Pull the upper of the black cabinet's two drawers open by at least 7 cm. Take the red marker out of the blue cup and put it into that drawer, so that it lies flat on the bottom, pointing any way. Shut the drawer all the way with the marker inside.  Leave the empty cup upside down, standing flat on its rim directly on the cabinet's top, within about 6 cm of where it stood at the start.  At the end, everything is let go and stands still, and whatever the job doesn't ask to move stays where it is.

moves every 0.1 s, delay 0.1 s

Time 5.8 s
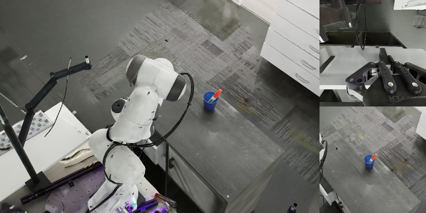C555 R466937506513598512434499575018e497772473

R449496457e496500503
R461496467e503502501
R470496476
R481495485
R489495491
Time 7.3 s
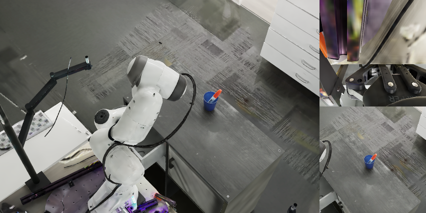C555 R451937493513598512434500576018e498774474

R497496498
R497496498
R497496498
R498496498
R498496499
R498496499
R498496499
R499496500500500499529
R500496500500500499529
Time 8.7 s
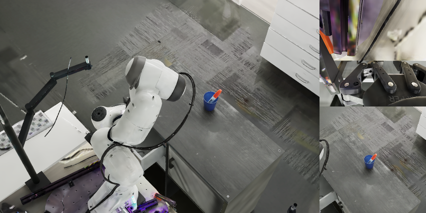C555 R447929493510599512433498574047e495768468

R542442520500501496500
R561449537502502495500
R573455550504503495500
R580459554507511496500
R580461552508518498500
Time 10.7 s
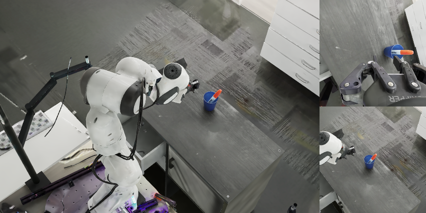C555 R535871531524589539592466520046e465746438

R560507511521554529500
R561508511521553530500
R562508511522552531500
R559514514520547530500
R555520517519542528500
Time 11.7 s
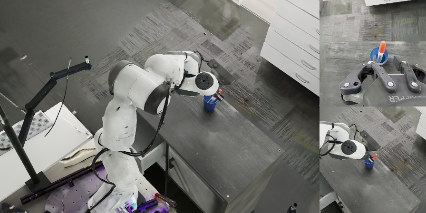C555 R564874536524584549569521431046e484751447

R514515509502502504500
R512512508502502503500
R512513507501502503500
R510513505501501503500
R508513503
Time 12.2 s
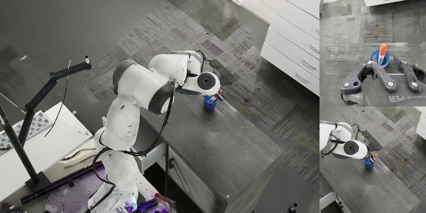C555 R566876538523583550568523430046e488753448

R505510501
R502505500
hold
R497497501
R496496500
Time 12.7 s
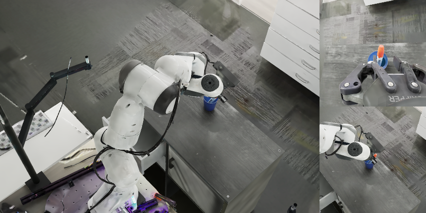C555 R569879539522584550566525429046e492755450

R496496500
R496497499
R496497499
R497497498
R498498497
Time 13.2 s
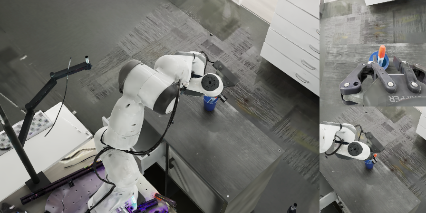C555 R568879540522584550567525430046e492755450

R498499497
R498500496
R497501496
R497501497
R498501498
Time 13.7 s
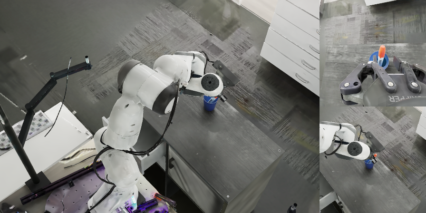C555 R568878539522583551567525430046e491755450

hold
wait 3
R505506505500498500500
R510513509500495499500
R514524517500494499500
R518535524501495500500
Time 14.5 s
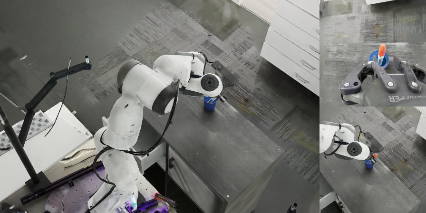C555 R567879539521584550569524431046e492755450

R520539527
R521540528
R520532524
R519525521
R516515516
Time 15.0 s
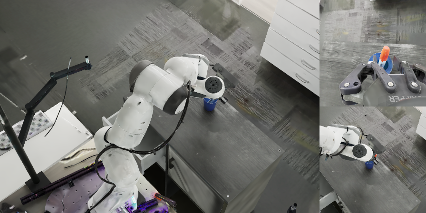C555 R569890544517584551571525435046e500762454

R514509512501502498500
R513505509
R511504508
R510504507501501498460
R509504506501501498460
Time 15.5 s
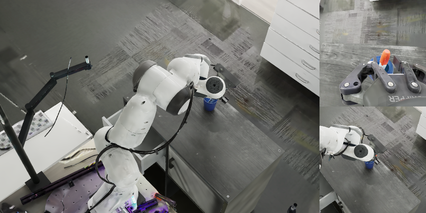C555 R571891546518584551571525434045e502764456

R507504506501501499460
R506504504501501499468
R506503502500500500478
R505503501500500500481
R504503501500500500481
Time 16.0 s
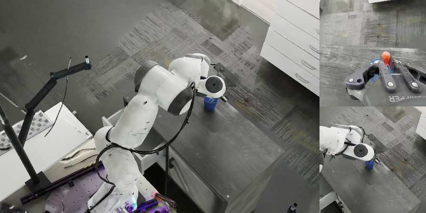C555 R572892548519584551571524434019e504765456

R504503500500500500481
R503503499
R501503499
R500503499
R499503499
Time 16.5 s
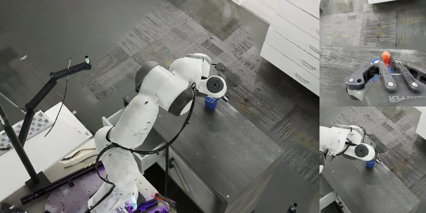C555 R573892548520583552571524434019e504765456

R498503499
R498503499
R498503499
R498503499
R498503499
R498503499
R500495500
R502487500
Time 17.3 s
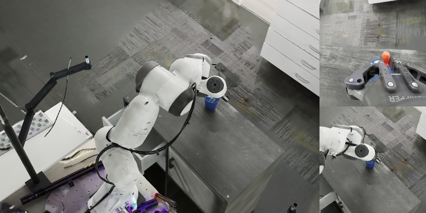C555 R573892548520583552571524434019e504765456

R506466502
R510445503
R512422506
R511406507
R502406505500498500490
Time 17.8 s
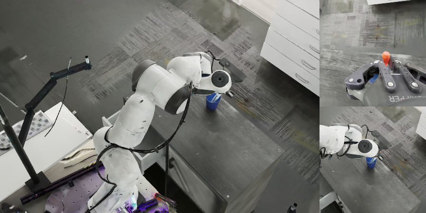C555 R578883549520584550572523434019e500763456

R494412501499495499490
R466441493493484494490
R442466487488475489490
R418488479483466486490
R404500474481460484490
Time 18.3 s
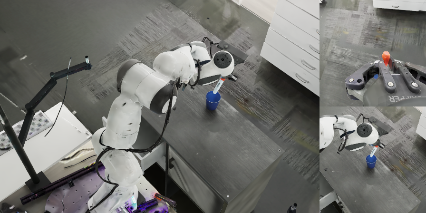C555 R574862551518586548584512447019e488754449

R399503469481456484490
R399502466481454484490
R402501464482453484490
R404501463482453485490
R406502462483452487490
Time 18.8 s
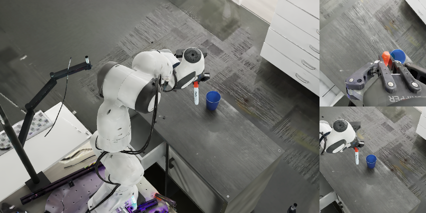C555 R539869545512593535599486503019e474748444

R408503462483452488490
R410505463484451489490
R412506464485451490490e462494463
R413508465486451492490e468495465
R414509466486451494490
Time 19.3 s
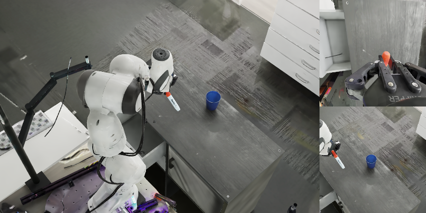C555 R504877536507598521574481565019e462746437

R417510467487451496490
R419510468488450497490
R421511470489451498490
R422513472490452499490
R436521476492464500490
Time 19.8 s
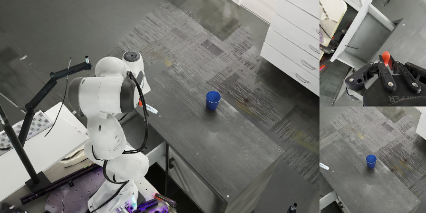C555 R470885526501600507518493598019e457745434

R450531480494474500490
R469532486496486500490
R482530492499493501490
R493518497
R498507499
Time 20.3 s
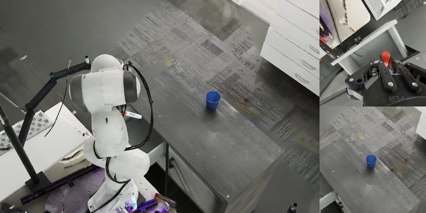C555 R453897519500600500488500599019e458746441

R502499500
R504494501
R504492501
R504492501
R504492501
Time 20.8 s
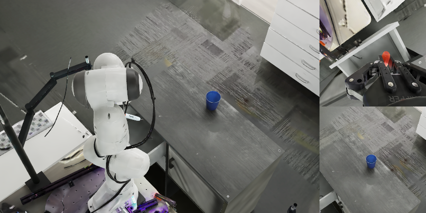C555 R452899519499600499488501599019e459747444

R504493500
R504494499
R503497497
R502499496
R501500496
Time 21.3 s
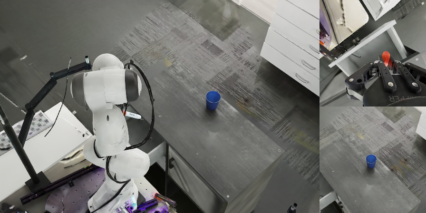C555 R453897520500600501489499599019e458747442

R499501497
R499501498
hold
hold
hold
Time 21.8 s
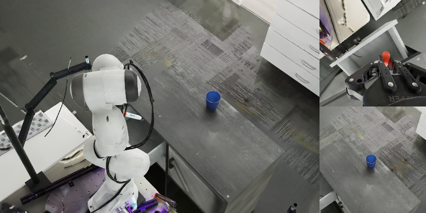C555 R453898519500600501489499599019e458747442

hold
R500505501
R500511501
R500526501
R500540502
R500553506
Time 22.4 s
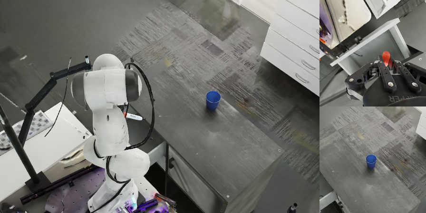C555 R454900519503600500489500599019e459747444

R500561509500501503490
R499566514500501504490
R499567519500501505490
R499569521500501504490
R499570521500501504490
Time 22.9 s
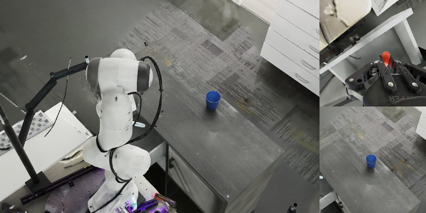C555 R457915519503600501489500599019e467754461

R498571519500500503490
R497572516
R496568512
R495563510
R495554508
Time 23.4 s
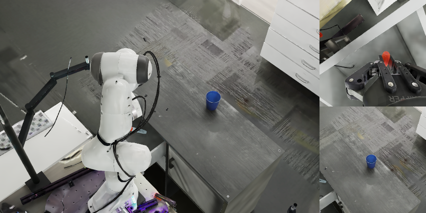C555 R458938522502600499489501599019e465771483

R496547508
R497537507
R498532505
R498525504
R498520503
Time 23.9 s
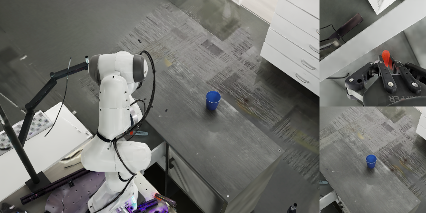C555 R458949524502600499489501599019e461782492

R497517502501501502519
R497515502501501502519
R497514502501501502519
R497512501501501502511
R498508501
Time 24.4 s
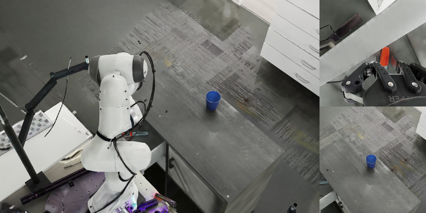C555 R458953524501600500489500599038e461785494

R499504501
hold
R500497501
R500496501
R500497500
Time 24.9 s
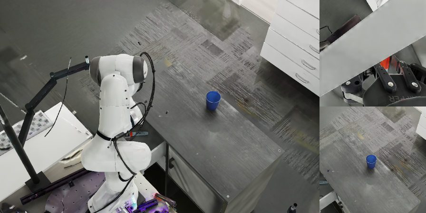C555 R457955524500600500489500599038e461787495

R500497499
R500497499
R499497499
R499497499
R499497499
R499488499
R499479498
R499458496
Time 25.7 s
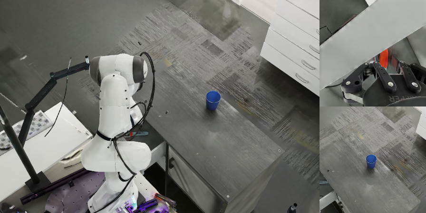C555 R457954525500600501490499599038e462786494

R500439494
R501424492498497499500
R502415489499495499500
R495416482500486496500
R488421474501478494500
